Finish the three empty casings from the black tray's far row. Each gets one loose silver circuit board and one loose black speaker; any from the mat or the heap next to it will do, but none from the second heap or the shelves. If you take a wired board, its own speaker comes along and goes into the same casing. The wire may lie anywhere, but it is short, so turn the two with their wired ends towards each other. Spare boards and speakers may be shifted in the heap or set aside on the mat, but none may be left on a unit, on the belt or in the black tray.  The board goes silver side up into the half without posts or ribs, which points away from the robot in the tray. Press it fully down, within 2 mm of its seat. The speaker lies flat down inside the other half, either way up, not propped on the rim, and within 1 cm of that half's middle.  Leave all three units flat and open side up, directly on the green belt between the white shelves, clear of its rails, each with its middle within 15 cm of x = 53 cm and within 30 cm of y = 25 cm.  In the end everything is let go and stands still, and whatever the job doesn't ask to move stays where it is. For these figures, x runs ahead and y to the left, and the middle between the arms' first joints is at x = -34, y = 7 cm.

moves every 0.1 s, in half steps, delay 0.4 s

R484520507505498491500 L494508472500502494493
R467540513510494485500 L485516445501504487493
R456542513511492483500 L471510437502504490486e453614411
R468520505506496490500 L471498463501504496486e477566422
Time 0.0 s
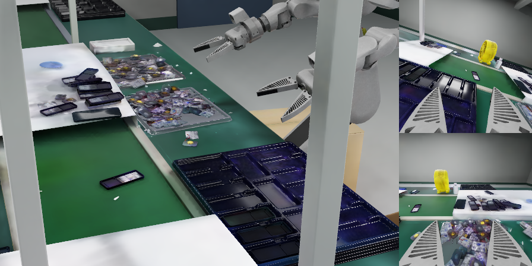C524 R504654772412535467465500594119e662616812 L553657651414537466455472584118e698615724

R469516503506496490500 L475504458500504494486
R467528509510494485500 L480514445501504487486
R460532510511492483500 L472514433501506487486e431578392
R471514504505494491500 L475502458500504496486e463538417
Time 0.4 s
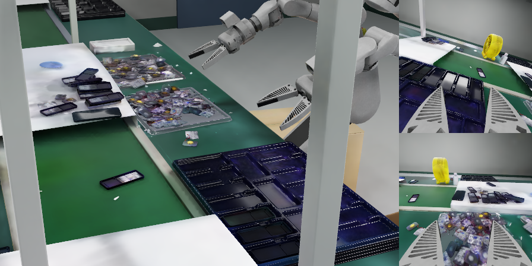C524 R499662775418546467461498592119e651631813 L552661641416544468454474585103e692628715

R479510505506496490500 L479506453499504491486
R484520507510494485500 L483516444501506486486
R479520509511492487500e380500616 L476512430501506486486e466500356
R484510509509496488500e387478632 L483504455499504491491
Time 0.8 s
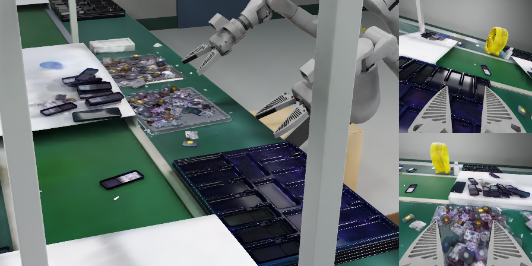C524 R493668777424557467458496590119e632645816 L549664631419551470454477586079e683641698

R490506513508498490500e409472617 L496502471496500494500
R491506518513498484500e383460620 L491508467500504489500e498470422
R488508521516496481500e361444620 L489522446503506482500e492444370
R484506524519494478500e348436609 L489522417499504476500
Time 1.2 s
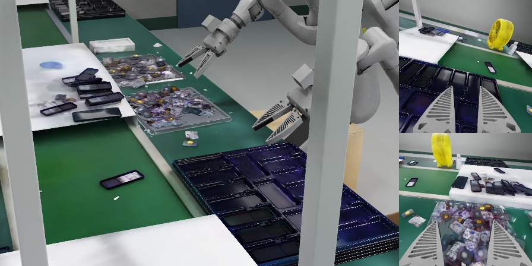C524 R491671776430563466453496588119e616650823 L546667621423558474455480587057e676644678

R484500526517496483500e384436590 L491508447498504484500
R483498528518494481500e380416589 L492508450498506482500e478438412
R482500525519492479500e385398582 L491522445503508475500e470412394
R485502518517494485500 L493516431500506477500
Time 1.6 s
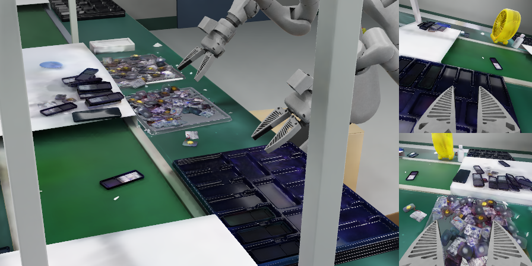C524 R492675776437570467451497587119e602644839 L544671613428565476455483588056e675637661

R490502513517494483500 L491510428499506476500
R499502508518492477500e405368540 L491518434501508470500e434378410
R489496513515494484500e428384530 L494506444498506478500e453388433
R496502511515492484500 L493500435497506480500
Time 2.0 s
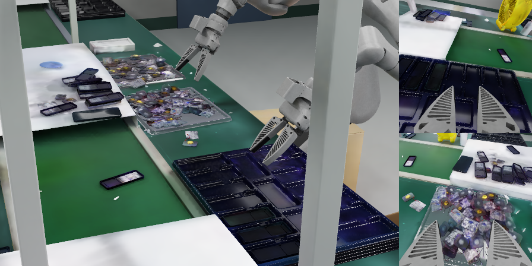C524 R490676779449582472446496584119e581629854 L543675603437575480457488590056e669624642

R505504508514492480500 L492516439501508475500
R497496507513494484500 L492498426497504480500e423384461
R491492507511496489500 L488484431495500492500e449416478
R477476500506496496500 L488490442497500497500
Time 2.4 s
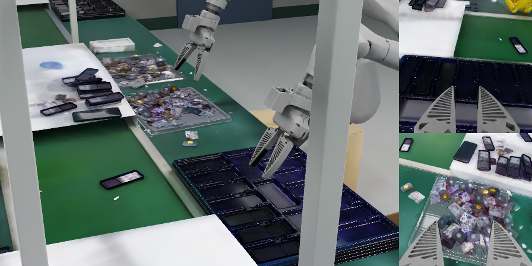C524 R491677780463590478441495581119e565610860 L542681593451586485461494592056e658604627

R468466494504496500500 L490500453
R467464491502496501500 L487494463497500501500
R468464490500498504500 L493504474
R484482492500498500500 L493502480498500499500
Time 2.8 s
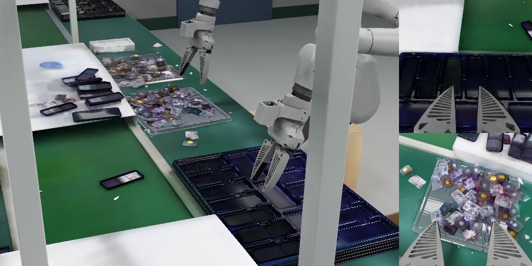C524 R496681783478596485437498578119e555599858 L542686584463592488464498593056e646588621

R495494496 L495504485
R495494496501498498500e487488495 L494502489
R502500501503498497500e486484497 L498504489501500498500
R484484496 L498504489e486492497
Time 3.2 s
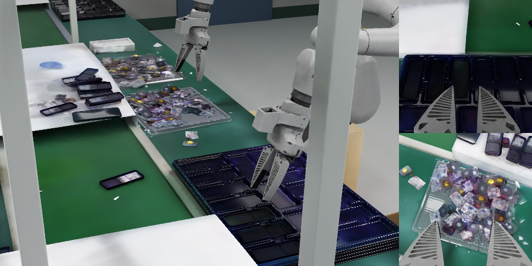C524 R492678782480597487436497577119e549600855 L542688578464592487464499593056e642587620

R492488499506496490500 L495496492
R506500502515492473500 L492490493
R486480499513492484500e432452459 L494494500
R472466495508494495500e448454469 L497498503
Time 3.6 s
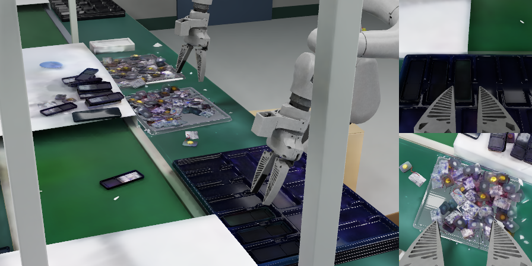C524 R493678782483598488435497576119e546599854 L542690576466593487464500593056e640588619

R471464497506494500500e465462480
R471466497
R482478497
R497494501
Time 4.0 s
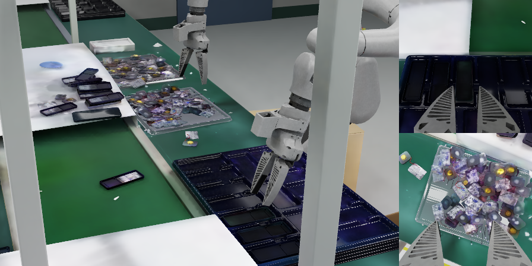C524 R497682783494600493433501574119e541598850 L541689575465593486464500593056e639587619

hold
R503500503
R503500503
hold
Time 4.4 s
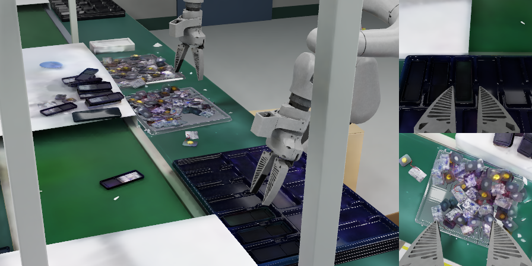C524 R493678782493600494432499573119e538594848 L541689575465593487464500593056e639587619

hold
hold
hold
R493510474501504498493
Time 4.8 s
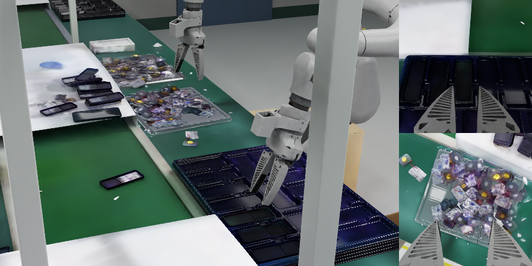C524 R493678782493600494432499573119e537593848 L541689575465593487464500593056e639587619

R484518447501508496493
R463506424500510500486
R461502418499510502486
R463506417500510500486
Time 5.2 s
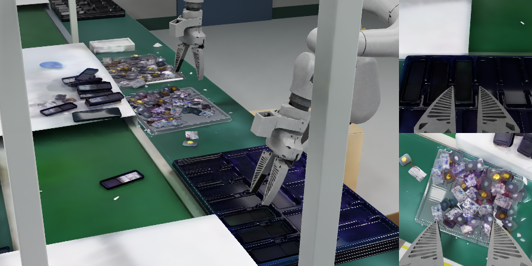C524 R494679782494600495432500573117e536593847 L541689575465593487464500593056e639587619

R470510422500508500486
R472514423500508500486
R478518425501510498486
R477520427501510496486e462482427
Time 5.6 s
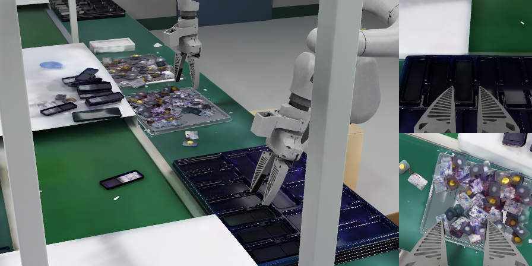C524 R491683771497600497437500577096e528591838 L541689575465593487464500593056e639587619

R476518424503508497486e464480422
R469510419500508500486
R478512425500508500488
R490514453501506498494
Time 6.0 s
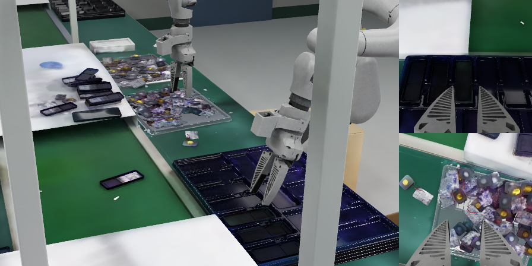C524 R487687757499600499441501581071e520590826 L541689575465593487464500593056e639587619

R493516463501504498500e488480453
R491516467501506498500e488472453
R481498456
R484498464499504502500
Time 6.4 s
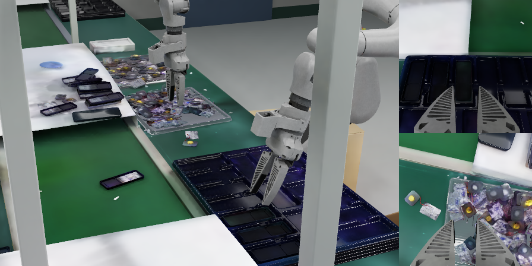C524 R482689744500600500446501584050e515588812 L541689575465593487464500593056e639587619

R491506473
R495508481501502498500e496480466
R499508485e496474471
R489494479499502502500
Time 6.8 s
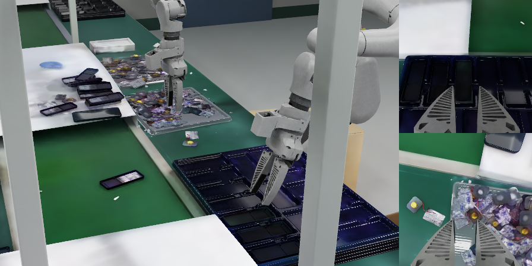C524 R481692738502600500448501586050e513585804 L541689575465593487464500593056e639587619

R491496479
R493502484
R494506487e499490480
R498506493e499486485
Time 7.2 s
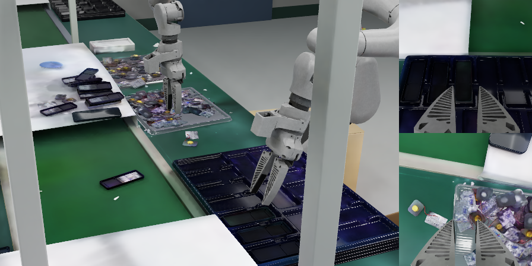C524 R480693735503600501449501586050e512583799 L541689575465593487464500593056e639587619

R494496489
R495496492
R498500495
R498500495
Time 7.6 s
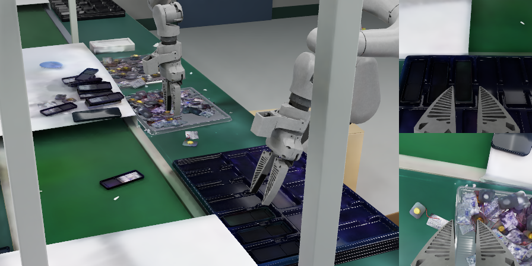C524 R480694734503600502450500587050e512582796 L541689575465593487464500593056e639587619

R498500495
hold
hold
hold
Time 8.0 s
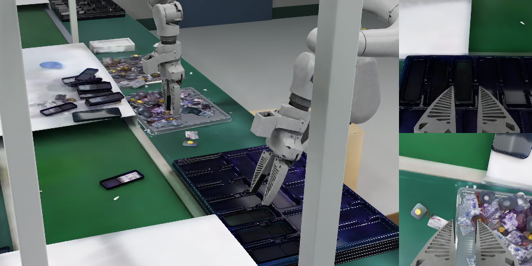C524 R479694733503600501450500587050e512581795 L541689575465593487464500593056e639587619

hold
R502518501502504505500 L497516492
R504532501505506510500 L494530487
R507536505504506512500 L494530483
R507532505505504510500 L492522486
R503524508504502506500 L494514489
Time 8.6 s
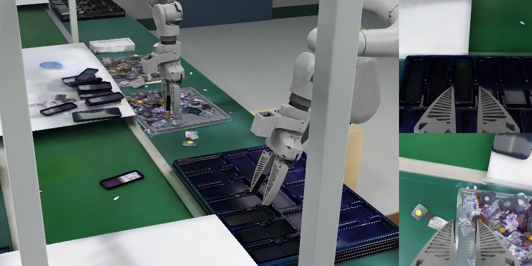C524 R479694732502600501451500587050e512581795 L541689575465593487464500593056e639587619

R502518505e500492496 L496512494
R500516506e500490494 L498512495
R497506497 L501514496
R497504497499500502500 L503514497
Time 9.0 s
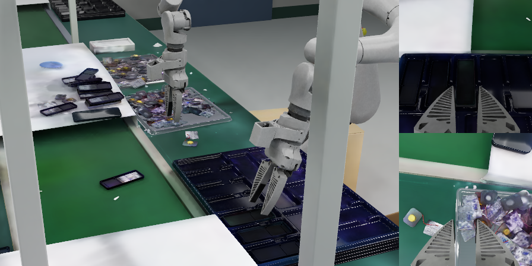C524 R480700732495600503454495589050e512581797 L540695573465593487464500593056e637589619

R498508499 L503514497
R499510502 L503516497
R500512504 L503516499
R499510504 L503510499
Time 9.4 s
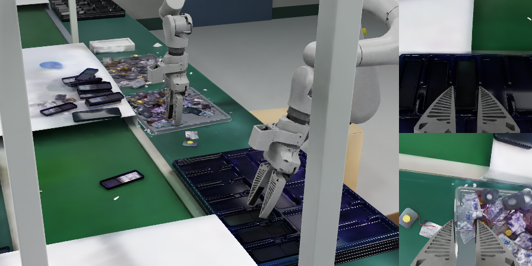C524 R480702733495600504454494589050e512580796 L539697573465593487464499593056e636590619

R499506502 L503506497
R499504502 L504504495
R501504503 L504504495
R500504504 L501502496
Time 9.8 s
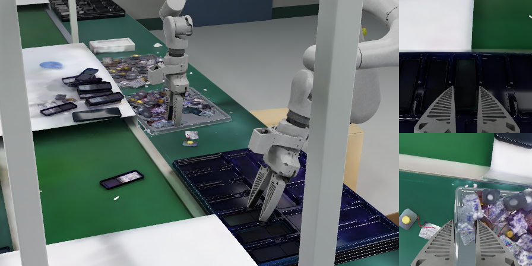C524 R480703732494600504454494589050e512581796 L539699573464593487464499593056e636591619

R500504504 L501502496
hold
hold
hold
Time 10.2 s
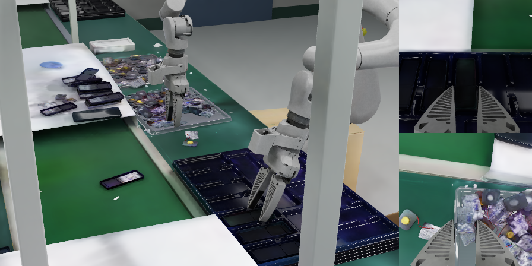C524 R480704732494600504454494589050e512581796 L540699573465593487464499593056e636591619

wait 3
R500500500500500500493 L502500501501502498493
R500500500500500500493 L502500501501502498493
R500500500500500500486 L498498499500500500486
R500500500500500500486 L500500500500500500486
R500500500500500500486 L502502501500500500486
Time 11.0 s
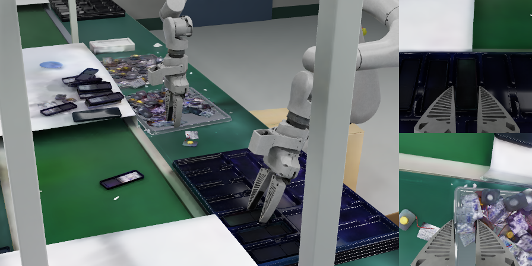C524 R480704733494600504454494589048e512581796 L540699572465593487464500593054e635591619

R500500500500500500486 L501500503500500500493
R500500500500500500493 L499500502500500500493
R500500500500500500493 L497500501500500500493
R500500500500500500493 L495472507
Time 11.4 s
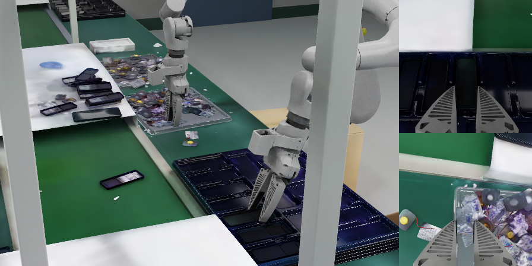C524 R480704733494600504454494589039e512581796 L540699572465593487464500593049e635591619

L494446515500502500490
L486446537500508500490
L482460553500514500490
L477468564500516500490
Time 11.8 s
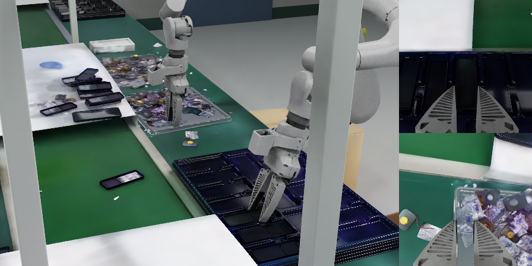C524 R480704733494600504454494589039e512581796 L540699573466593487464500593049e635591619

L487482538500508500490
L488494542500512500490
L481500559501522498490
L476498568501526498490
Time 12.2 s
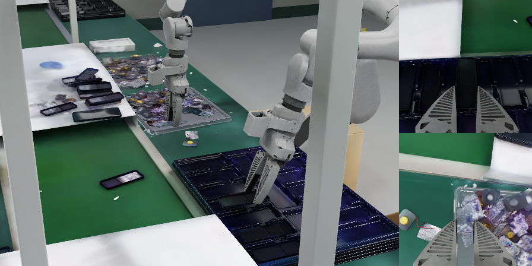C524 R480704733494600504454494589039e512581796 L536689581464593489470499595049e636588619

Re500490496 L471490564497526501490
Re500490496 L470492566497526501490e490488498
L472496560499526502490
L466486553499526504490
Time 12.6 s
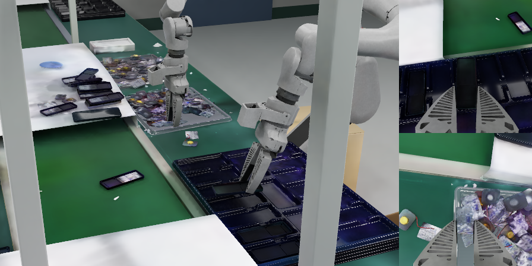C524 R480704733494600504454494589039e512581796 L533688591464593494481499598049e636588619

L470490561499526504490
L470492568499526502490
L475494570499526502490
L476492572499524502490
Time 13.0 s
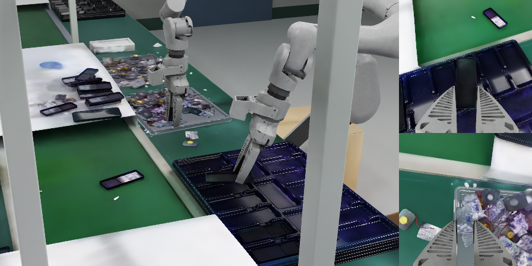C524 R480704733494600504454494589039e512580796 L529689605464593501499499600049e634586618

L483496573499524502490
L487496544499516502490
L492496544497514501490
L492496559497518501490
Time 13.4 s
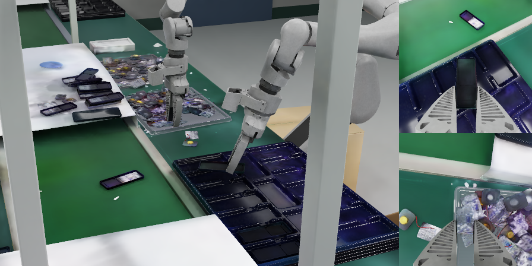C524 R480704733494600504454494589039e512580796 L525688618464593508517499599049e631587618

L495500573499522502490
L496498543499514502490
L498498544499514502490
L498500559499518502490
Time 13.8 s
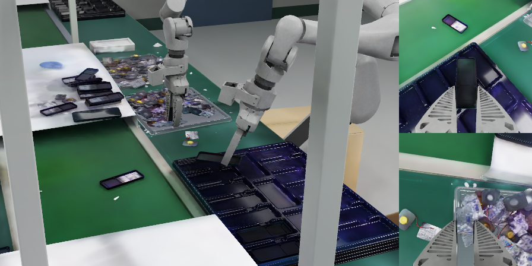C524 R480704733494600504454494589039e512580796 L523688630465593512529499596049e629588618

L501500575500520500490
L497498546499512502490
L500498545499512502490e487492499
L504500557498516499490e483494500
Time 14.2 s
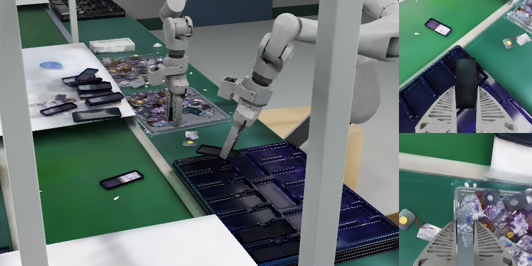C524 R480704733494600504454494589039e512580796 L523688641466593516540499592049e628589618

L498490572499520502490
L496492543499512504490
L500498545499512502490
L503502559500516500490
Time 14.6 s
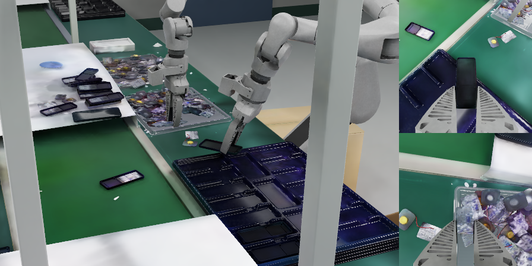C524 R480704733494600504454494589039e512580796 L525689653469593519549498587049e626589618

L503500574500520500490
L500496545499512502490e478492500
L500496545499512502490e477490500
L494490555499514504490
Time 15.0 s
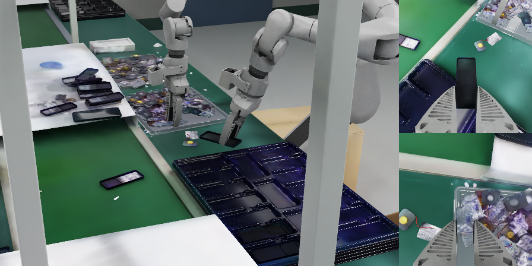C524 R480704733494600504454494589039e512580796 L525689664470593523558499582049e622590618

L498494577499520502490
L502500550500512500490
L495514541499510502490e473496504
L497534546499512502490e467500507
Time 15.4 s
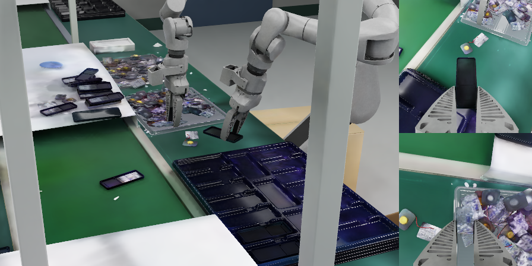C524 R480704733494600504454494589039e512580796 L526689675473593525566499575049e617591619

L490526554500512504490
L487514529499506504490
L490524513
L493534502e489498502
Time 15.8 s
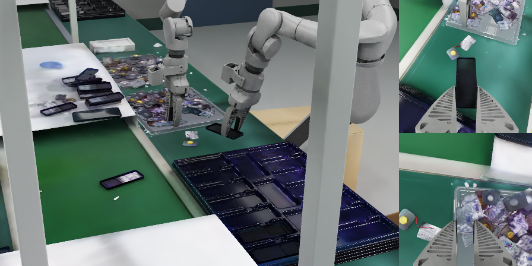C524 R480704733494600504454494589039e512580796 L528693686477593528573498569049e611593620

L494534504e491494501
L486518503
L489516502
L492516503
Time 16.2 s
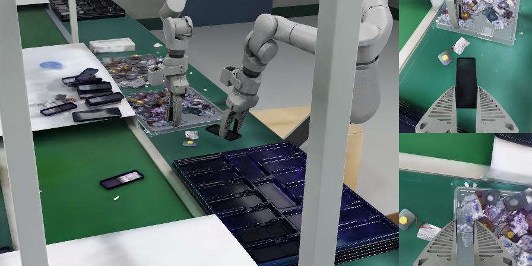C524 R480704733494600504454494589039e512580796 L528698692477593528576499565049e607595621

L493514502
L496510500e494488498
L494510498e494484498
L486502497
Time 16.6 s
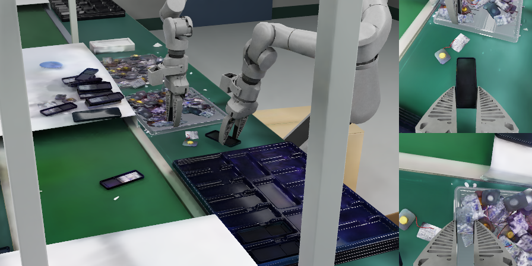C524 R480704733494600504454494589039e512580796 L527703692477593528575499566049e605595622

L490506498
L496508500
L494504498
L494502498
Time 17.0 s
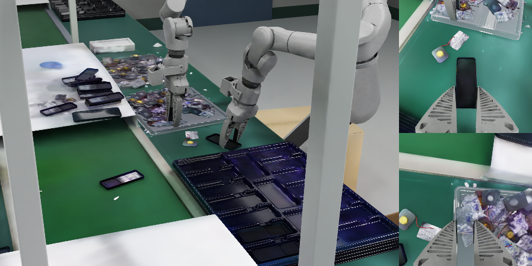C524 R480704733494600504454494589039e512580796 L527706693477593528576499565049e604594622

L494500498
L496500499
L496500499
hold
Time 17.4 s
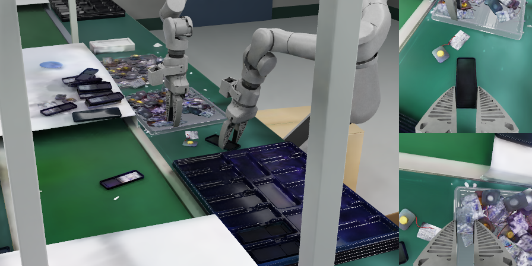C524 R480704733494600504454494589039e512580796 L527706693477593528575499566049e604594622

hold
hold
hold
L498500499500500500514
L498500499500500500508
L500500500500500500505
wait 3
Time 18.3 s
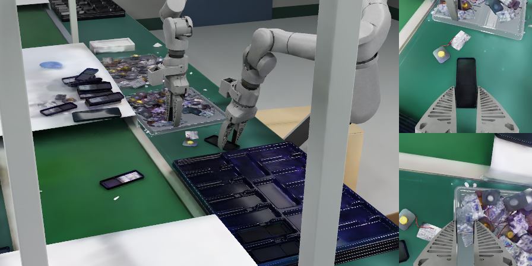C524 R480704733494600504454494589039e512580796 L526706692476593528575499566054e604594622

R501476498 L501460496500498500500
R501454498 L501418492500496500500
R505448491500490500490 L503416471500492500500
R513456484500480500490 L502434456500488500500
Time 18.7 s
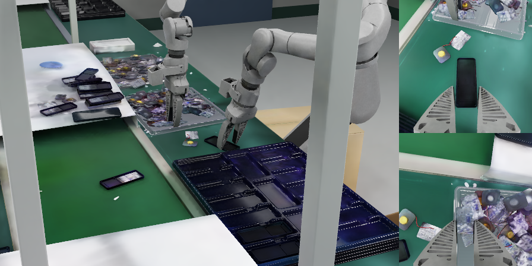C524 R480704733494600504454494589039e512580796 L526706692476593528575499566057e604594622

R518460477500476500490 L502442449498486499500
R518472477500476500490 L500466438498482499500e530458490
R517482479498476499490 L498490428498480499500e531464491
R518488481499474497490 L486492420500478500500
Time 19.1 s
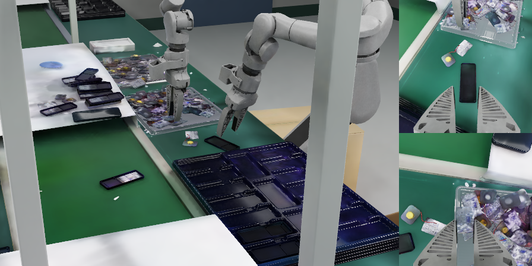C524 R481698733494600505451493587039e512576796 L526693690474592528573499569057e607588620

R513490484500482500490 L490494443500486500500
R510492485500482500490 L497498447501486498500
R513492484498478499490 L493498435500482500500
R518494481499476497490 L491498424502478501500
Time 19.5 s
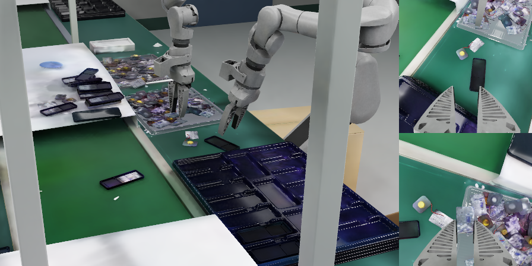C524 R484695730494600504437493577039e512574795 L525688677471593524564500577057e613582618

R514496486501482498490 L496500449503486499500
R514496486501482498490 L498500450503486499500
R515496484501478498490 L494500438500482500500
R520496482499476497490 L493500424500478500500
